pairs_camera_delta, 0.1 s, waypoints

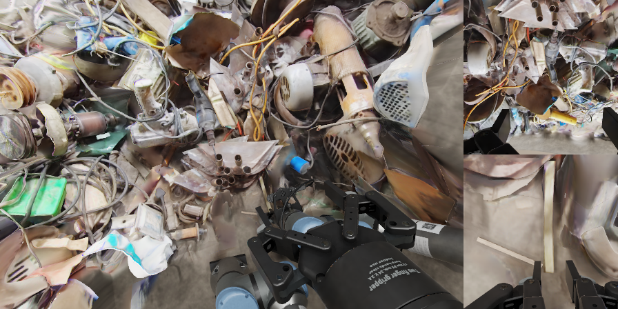R 153 196 829, -9 4 99, 95 -31 10, 26. L 77 56 299, -24 -38 89, -94 33 -12, 88. Camera 915, 9 -8 -99

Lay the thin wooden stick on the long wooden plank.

R: position x=-4 y=+1 z=+41 rotation rx=+0.0 ry=+0.1 rz=+0.0 grip=+1 | L: position x=+0 y=+0 z=+0 rotation rx=+0.1 ry=+0.0 rz=+0.0
